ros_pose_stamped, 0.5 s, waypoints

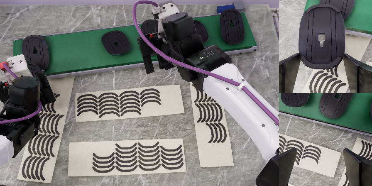R 411 -70 187, 66 30 -69, 41 -91 0, 85. L 322 309 102, 78 35 -53, 39 -92 -3, 77. Camera 2 -5 863, 39 -1 -92, 3 -100 2
right_pose: {position: {x: 0.4106, y: -0.0700, z: 0.1865}, orientation: {x: -0.898, y: -0.192, z: -0.387, w: 0.083}}
right_gripper: {position: 0.0854}
left_pose: {position: {x: 0.3219, y: 0.3086, z: 0.1024}, orientation: {x: -0.858, y: -0.168, z: -0.474, w: 0.110}}
left_gripper: {position: 0.0774}

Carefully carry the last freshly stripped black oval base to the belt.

right_pose: {position: {x: 0.4104, y: -0.0698, z: 0.1858}, orientation: {x: -0.899, y: -0.193, z: -0.386, w: 0.080}}
right_gripper: {position: 0.0860}
left_pose: {position: {x: 0.3932, y: 0.2604, z: 0.1324}, orientation: {x: -0.856, y: -0.135, z: -0.493, w: 0.081}}
left_gripper: {position: 0.0650}
